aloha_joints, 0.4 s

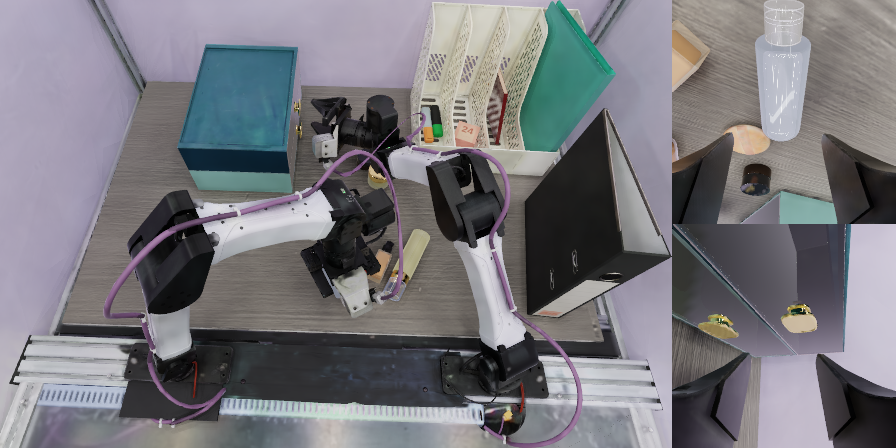R joints 26 143 100 34 -44 -81, 558 74 114, 33 94 -10, 29 1 96, 55. L joints -59 108 83 -64 5 92, 200 14 69, -7 -6 -100, -48 88 -2, 69. Camera -128 7 834, 48 1 -88, 4 -100 1
[-1.031, 1.887, 1.442, -1.117, 0.087, 1.613, 0.80, 0.458, 2.488, 1.745, 0.597, -0.771, -1.405, 0.64]

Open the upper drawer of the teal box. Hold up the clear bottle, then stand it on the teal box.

[-1.037, 1.890, 1.435, -1.125, 0.113, 1.616, 0.79, 0.449, 2.500, 1.781, 0.603, -0.790, -1.423, 0.65]
